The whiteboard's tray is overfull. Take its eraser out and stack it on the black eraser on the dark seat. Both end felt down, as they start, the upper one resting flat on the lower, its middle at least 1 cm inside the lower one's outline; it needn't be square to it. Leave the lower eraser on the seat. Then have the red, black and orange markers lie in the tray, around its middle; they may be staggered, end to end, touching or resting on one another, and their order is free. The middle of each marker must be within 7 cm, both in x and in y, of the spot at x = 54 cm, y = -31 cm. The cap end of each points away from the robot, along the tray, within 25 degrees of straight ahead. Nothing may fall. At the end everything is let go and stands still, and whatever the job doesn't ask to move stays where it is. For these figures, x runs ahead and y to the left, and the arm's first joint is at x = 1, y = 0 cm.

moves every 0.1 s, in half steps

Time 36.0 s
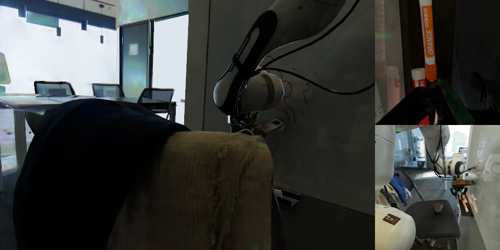C509 R548572447507599508434510426039e571444345

R503512498
R508526494
R513538490
R516546488
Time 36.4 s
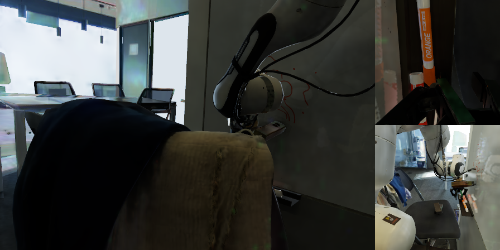C509 R549574445508600506434510426039e571445346

R519550488
R518542491
R515532494
R510520497
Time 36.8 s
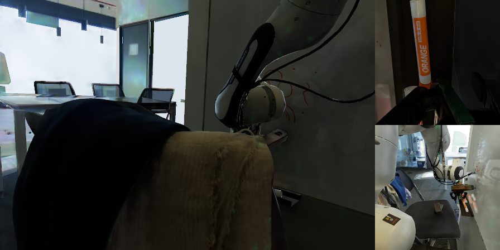C509 R551580444508600505433510426038e570446347

R507510500
R499506508505498504500
R492506516
R480508530
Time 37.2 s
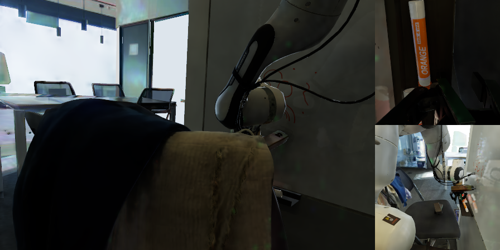C509 R551581444508600505433510427038e569447348

R468508541
R456510551
R451510554
R451510552
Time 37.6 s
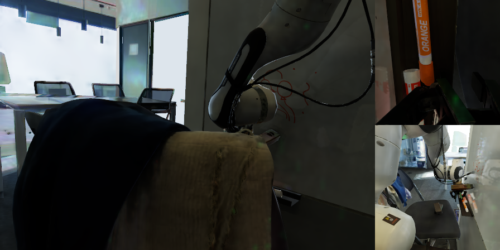C509 R545581449507599508433510426038e567449350

R454508549
R466502535
R475498524
R487498512
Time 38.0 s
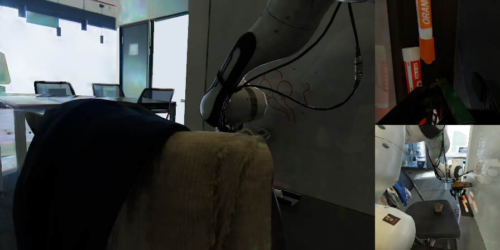C509 R540581454507599508434510426038e565453353

R492498506
R497500502
R496502501
R497504500
R497504500
